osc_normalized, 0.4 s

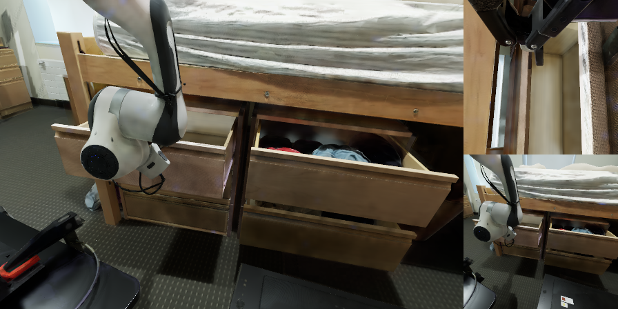R 593 -10 -451, 90 33 -28, -27 -8 -96, 65. Camera 36 -457 -126, 83 29 -48, 37 -93 7

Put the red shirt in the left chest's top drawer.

[-0.149, -0.023, -0.159, -0.030, 0.084, 0.004, -0.48]
